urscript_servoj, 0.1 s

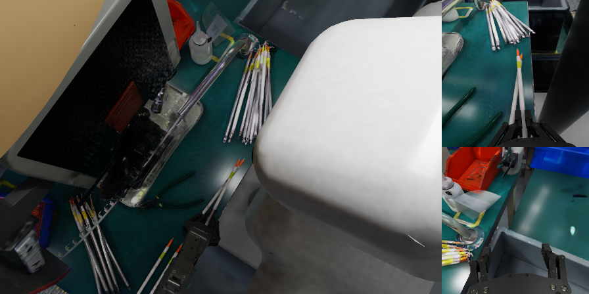R joints -53 23 57 -118 23 22 59, 267 -433 159, 77 31 -56, 39 -92 3, 72. L joints 52 50 -5 -118 -12 -13 -56, 139 132 31, 7 -88 -48, -100 -9 2, 5. Camera 126 115 871, 10 -15 -98, -84 -54 0
servoj([-0.9279, 0.4011, 0.9996, -2.0576, 0.4068, 0.3904, 1.0218]) # right
rq_move(0) # right
servoj([0.9131, 0.8685, -0.0848, -2.0559, -0.2010, -0.2234, -0.9777]) # left
rq_move(236) # left

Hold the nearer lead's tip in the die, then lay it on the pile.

servoj([1.0248, 0.7988, -0.1550, -2.0792, -0.2629, -0.2112, -0.9201]) # left
rq_move(255) # left
